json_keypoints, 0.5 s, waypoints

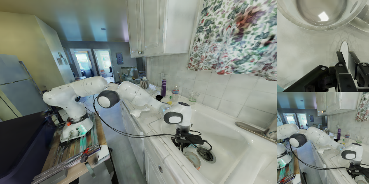R 565 -538 44, -11 -16 -98, -74 67 -3, 13. Camera 154 -693 656, 47 79 -39, 84 -54 -6
{"arm": {"points": [578.3, -518.8, 162.1, 577.2, -549.4, 44.9, 552.9, -527.6, 44.0]}}

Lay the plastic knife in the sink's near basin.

{"arm": {"points": [578.2, -518.2, 161.4, 581.5, -552.6, 44.2, 547.3, -522.0, 43.3]}}
